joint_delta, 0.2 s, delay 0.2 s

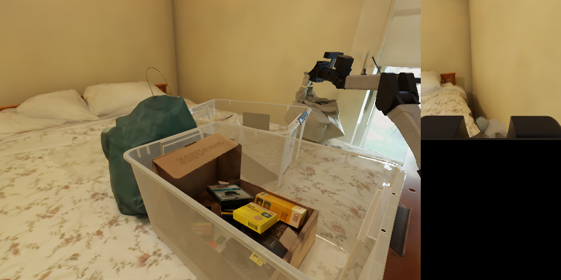R joints -39 144 136 18 -17 3, 599 -412 285, 92 -36 16, -36 -93 -1, 11. Camera 99 747 423, 68 -61 -41, -67 -74 0

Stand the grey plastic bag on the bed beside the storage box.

R508522507490506494489
